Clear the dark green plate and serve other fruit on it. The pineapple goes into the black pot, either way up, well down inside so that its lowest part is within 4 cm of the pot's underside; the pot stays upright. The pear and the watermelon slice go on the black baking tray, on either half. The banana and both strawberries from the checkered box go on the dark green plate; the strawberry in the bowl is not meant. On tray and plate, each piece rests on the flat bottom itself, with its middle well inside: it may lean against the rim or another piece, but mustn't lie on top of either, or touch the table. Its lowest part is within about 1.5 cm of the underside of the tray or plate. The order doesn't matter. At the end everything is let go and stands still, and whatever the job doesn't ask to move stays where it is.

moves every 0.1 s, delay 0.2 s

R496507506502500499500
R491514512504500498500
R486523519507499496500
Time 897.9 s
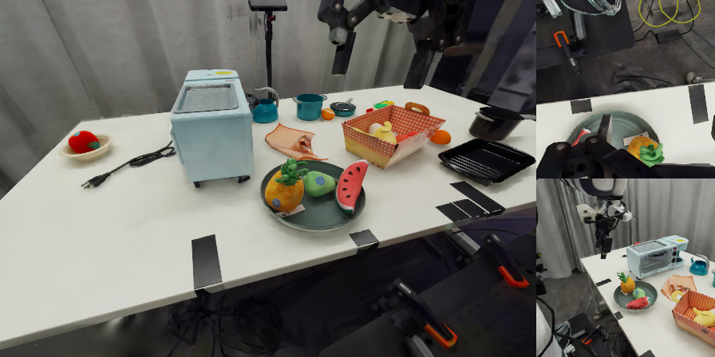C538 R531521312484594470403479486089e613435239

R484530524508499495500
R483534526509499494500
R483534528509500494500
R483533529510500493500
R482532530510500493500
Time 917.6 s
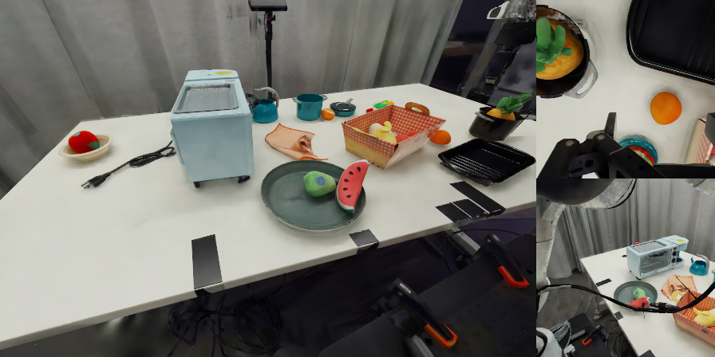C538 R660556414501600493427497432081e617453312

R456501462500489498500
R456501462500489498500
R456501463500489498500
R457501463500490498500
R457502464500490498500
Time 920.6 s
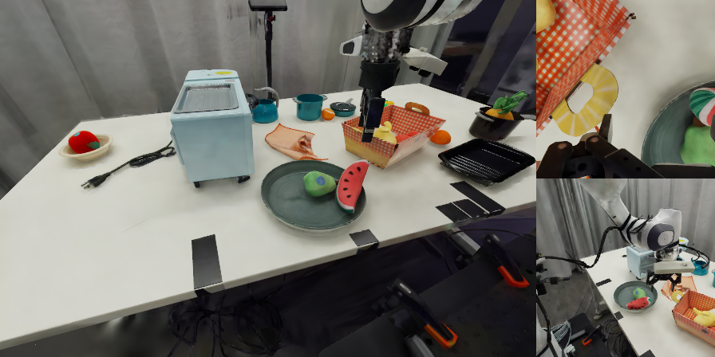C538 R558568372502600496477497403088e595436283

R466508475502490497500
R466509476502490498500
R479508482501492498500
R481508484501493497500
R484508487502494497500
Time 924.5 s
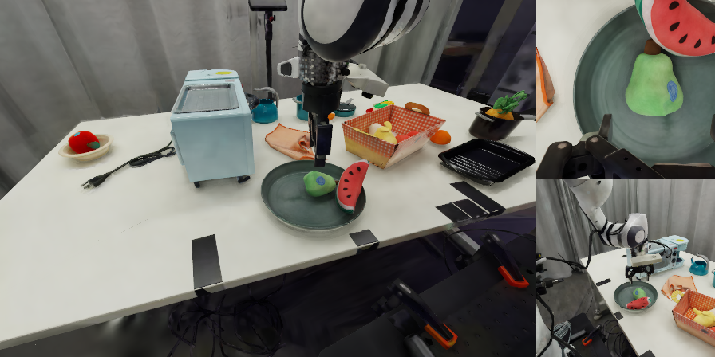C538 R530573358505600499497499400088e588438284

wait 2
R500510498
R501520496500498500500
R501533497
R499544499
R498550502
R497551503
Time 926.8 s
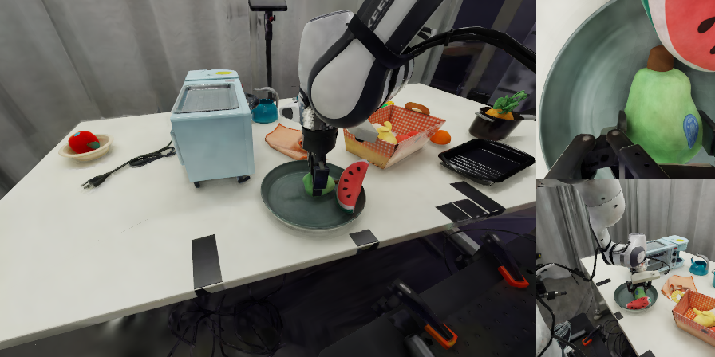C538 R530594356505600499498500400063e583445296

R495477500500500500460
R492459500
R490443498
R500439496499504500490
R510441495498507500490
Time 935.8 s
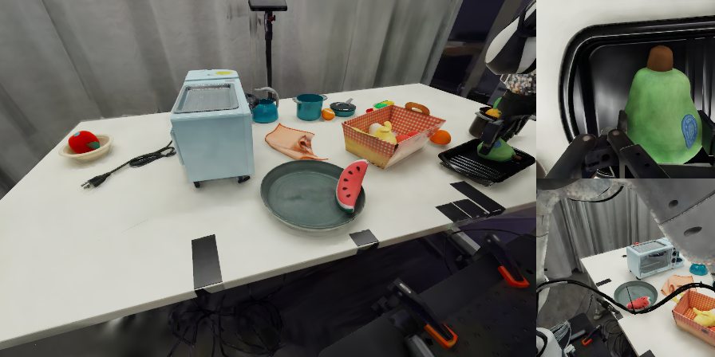C538 R665591389504600497408503462062e618452311

R503505507
R503505506
R503505506500501500518
R503505506500501500518
R502504504500501500518
R502503502500500500511
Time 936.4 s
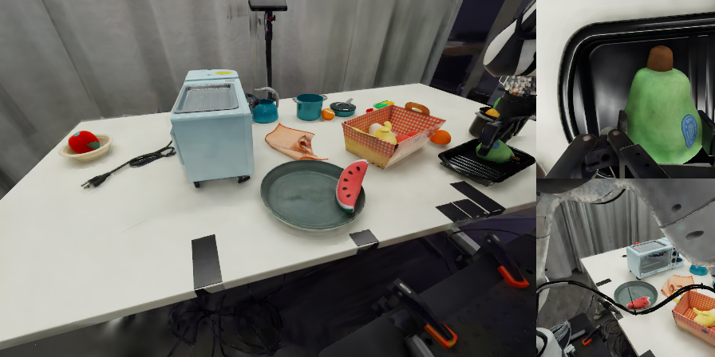C538 R666592390504600497407503463073e618453312

R499490501500501500500
R497477500
R489464497501504499500
R480453491501506499500
R470452484501508499500
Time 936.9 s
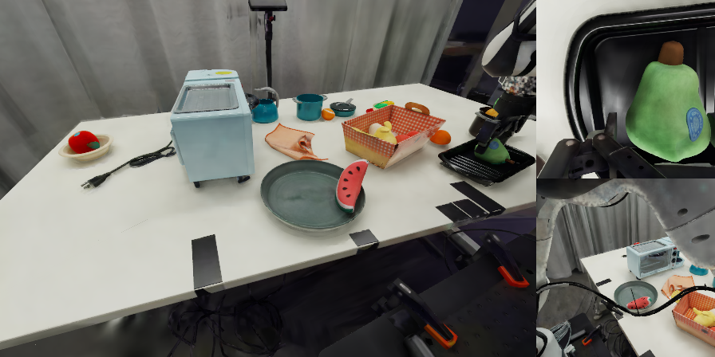C538 R666589394505600499406504467080e617452310

R463455476500508498500
R458463469500508497500
R456469465499508497500
R454475464500508497500
R455478464500508497500
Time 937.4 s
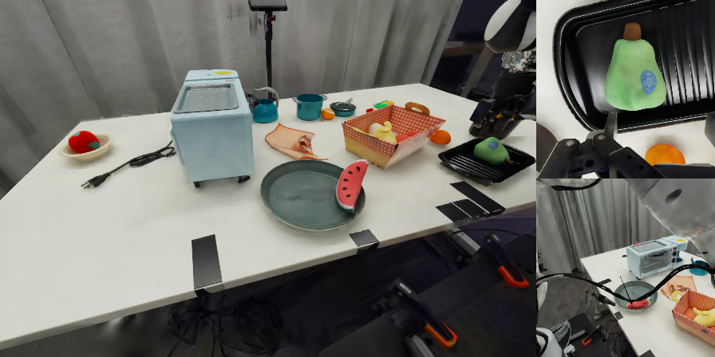C538 R654576393506600501403507478080e613445301

R455480464501508497500
R456482465501507497500
R456484466502507497505
R456486467502508497505
R456488467503508497500
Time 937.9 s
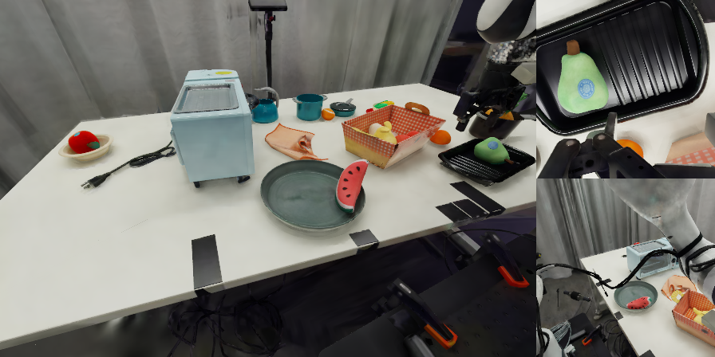C538 R639571387509600501401509489081e609439292

R455489468503507497500
R455490468503507497500
R455491468503507498500
R455492469503507498500
R456493469503507497500
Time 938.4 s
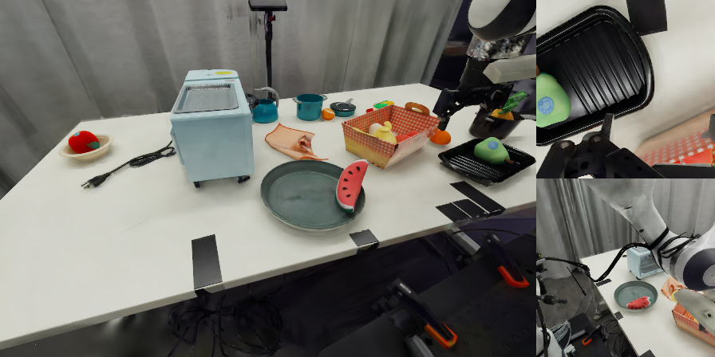C538 R620568380512599503401512502085e606435282

R457494470503507497500
R457495469503508497500
R458496469503508497500
R459496469503507496500
R460496469503507496500
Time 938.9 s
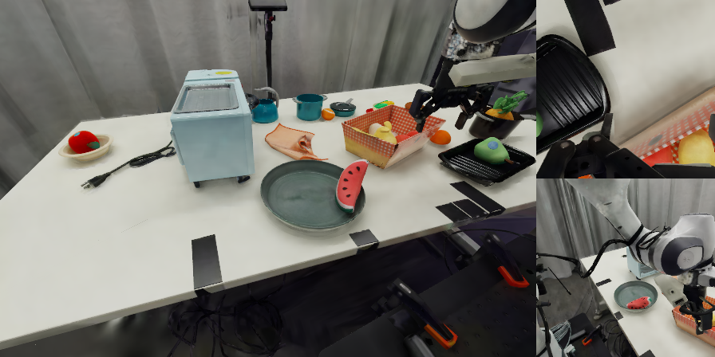C538 R603567374514599505402513514085e605434276

R461497470502507496500
R462497469502508496500
R463498469502508496500
R464498469502508495500
R465499470502507495500
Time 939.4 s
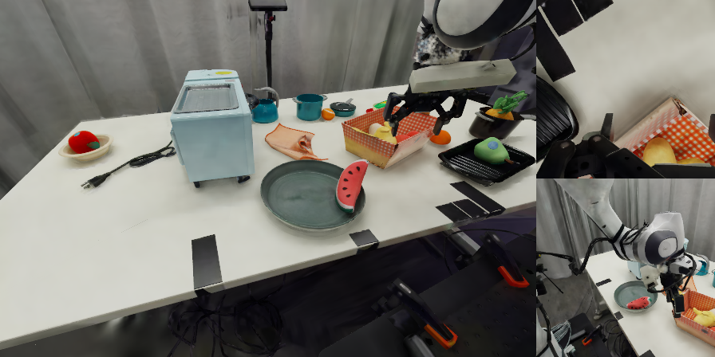C538 R587567369516598507404514525085e602433273

R466499470501507495500
R467499471501508495500
R468500472502508494500
R468500474502508494500
R467501477502508494500
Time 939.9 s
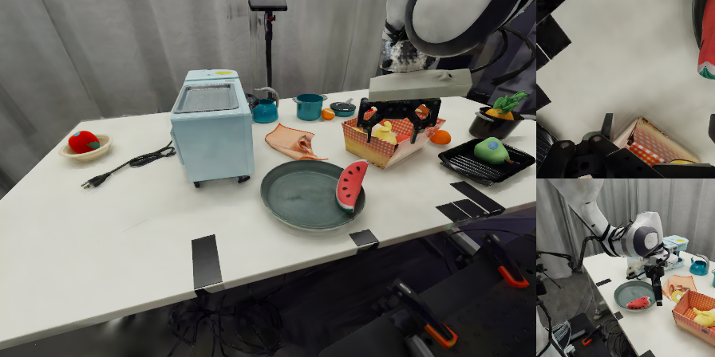C538 R568568361519598508408515537085e599433271

R467502479502508494500
R479502486501506494500
R482503488501505494500
R485504490501505494500
R485504490501504494500
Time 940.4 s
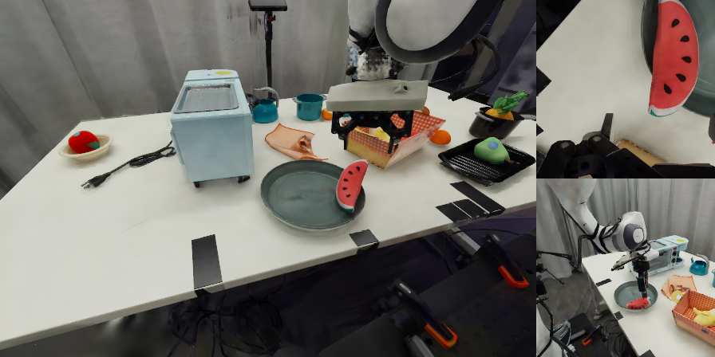C538 R555568355521597508413515547085e596433272

R490503492501503494500
R492503492501502495500
R495502494500501495500
R497501494500501495500
R498501494500501495500
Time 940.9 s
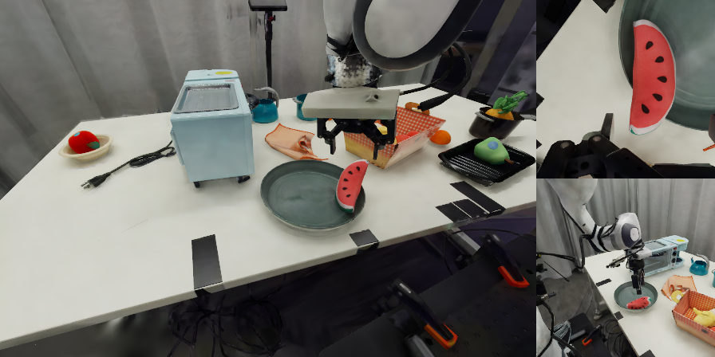C538 R548570353522597508415515551085e594434274

R498501494501501495500
R498501493501500495500
R498501493501500495500
R500500494500500495500
R503500496500499495500
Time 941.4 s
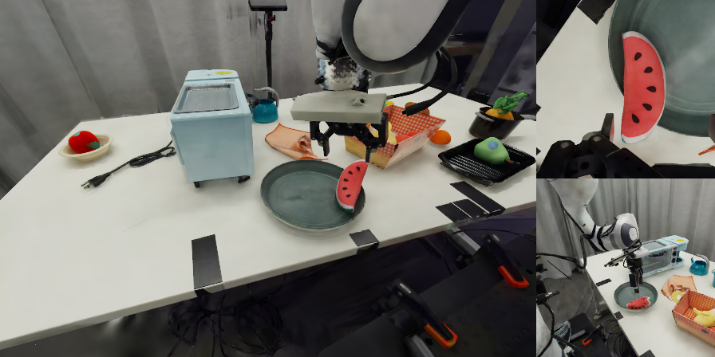C538 R545570351523597508417515553085e592435275

R506499497500499495500
R507499497500499495500
R508499497500499495500
R508499497500499495500
R506499497501499496500
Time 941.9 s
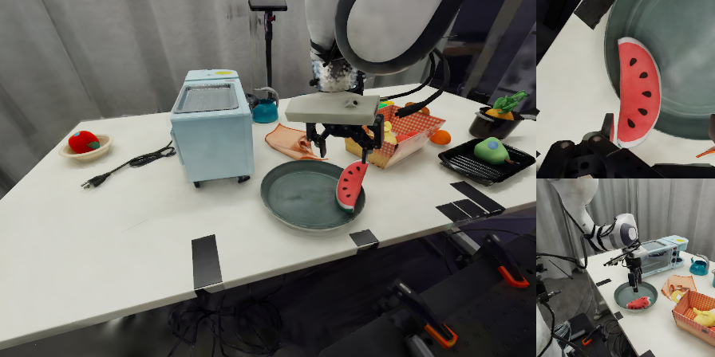C538 R544570351524597507417517554085e592435276

R504499498501499497500
R503499499
R503500500
R502500501
hold
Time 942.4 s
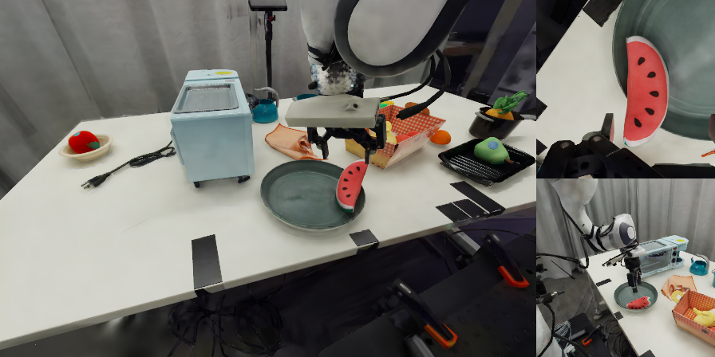C538 R545570350528596508417519553085e592435275

hold
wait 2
R502510499
R505520499
R509534500
R510544501
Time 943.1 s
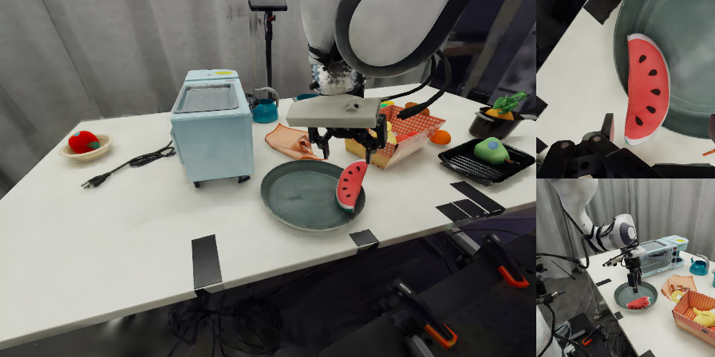C538 R546571351529595508417520553085e591435277

R511548501
R510548502
R507539502
R505530502
R502519501
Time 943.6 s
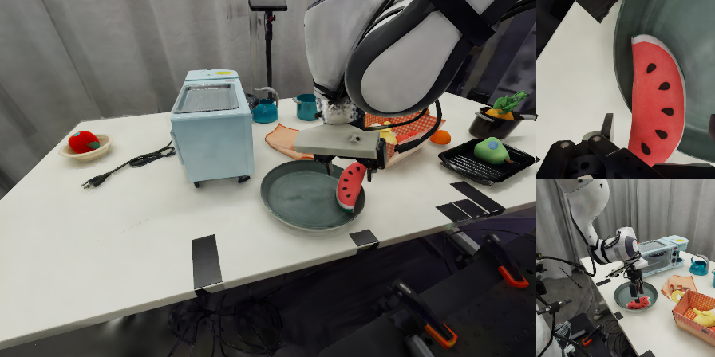C538 R550587351530595508418521553085e588438285

R500511501
R499506502
R499503502
R499503502
R499503502
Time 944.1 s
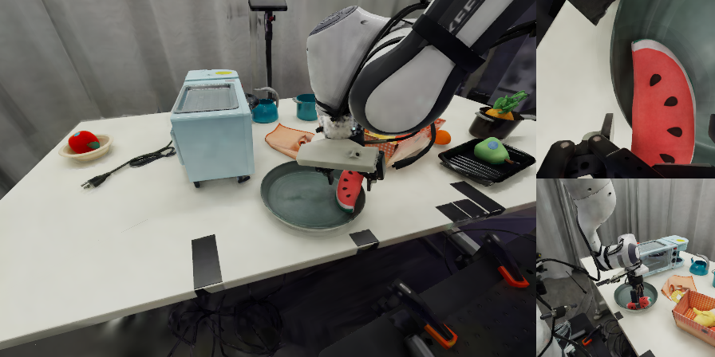C538 R551590351529595508418521553085e586440289

R499503502501500502460
R500504501500500502460
R500504499500500501460
R500503498500500501460
R500501497500500500460
R499500497500500500460
